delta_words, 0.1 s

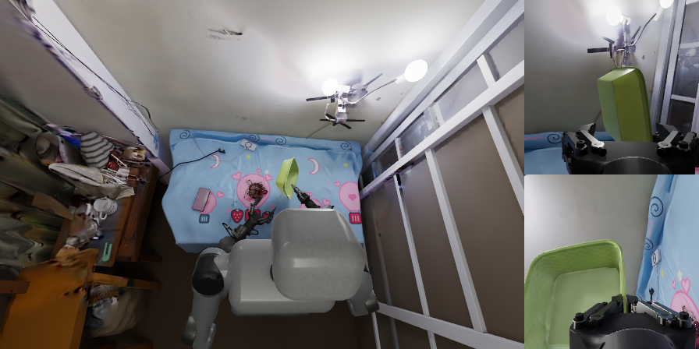R 159 1254 427, -65 -2 76, -3 100 0, 7. L 29 1176 312, 65 -5 76, 74 -15 -65, 88. Camera 1412, 0 93 37, 100 0 0

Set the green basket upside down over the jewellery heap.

R left 20 up 5 near 1 tipaway 3 ccw 1 tipleft 7 close 7 L right 26 up 4 away 15 ccw 1 open 1
